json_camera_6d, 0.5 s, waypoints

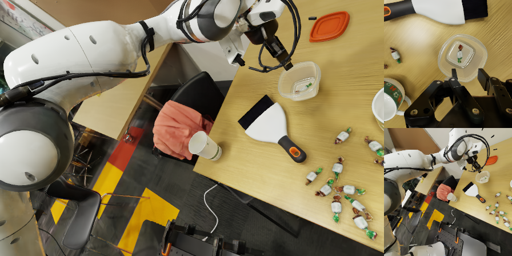R 259 -186 631, 67 45 59, -14 -71 69, 42. Camera 629, -67 -44 -60
{"arm": {"position": [0.259, -0.186, 0.631], "rotation": [-0.729, 0.545, 0.414, -0.138, -0.709, 0.691], "gripper": 0.042}}

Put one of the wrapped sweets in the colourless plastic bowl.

{"arm": {"position": [0.262, -0.189, 0.632], "rotation": [-0.728, 0.546, 0.415, -0.140, -0.711, 0.689], "gripper": 0.041}}
